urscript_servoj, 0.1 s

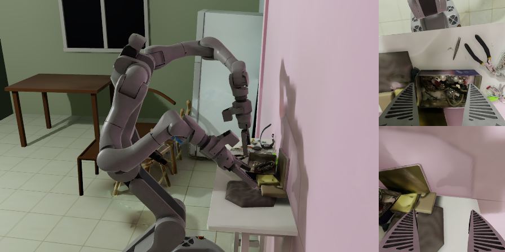R joints -96 -25 31 -151 74 -76 -34, 324 -314 142, 77 3 -63, 3 -100 -2, 119. L joints -32 25 111 -97 13 -30 -63, 355 -1 128, 17 -4 -99, 25 97 0, 119. Base. Camera 80 -1587 821, 0 94 -34, 100 0 0
servoj([-1.6687, -0.4407, 0.5484, -2.6294, 1.2865, -1.3293, -0.5904]) # right
rq_move(2) # right
servoj([-0.5637, 0.4424, 1.9439, -1.6933, 0.2336, -0.5318, -1.1071]) # left
rq_move(2) # left
set_base([0.000, 0.000, 0.0000])

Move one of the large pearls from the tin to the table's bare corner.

set_base([0.009, -0.004, 0.0016])
